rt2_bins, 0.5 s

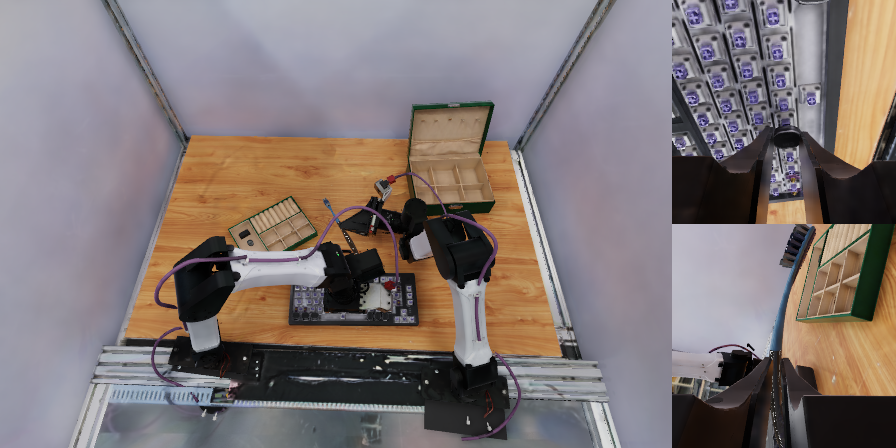R 360 17 98, 13 99 4, 32 -1 -95, 8. L 145 11 46, -2 -17 -99, -100 -3 3, 19. Camera -146 -47 954, 50 9 -86, 13 -99 -3

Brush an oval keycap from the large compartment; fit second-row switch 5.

0 128 128 128 128 128 128 255 128 127 129 127 127 128 255
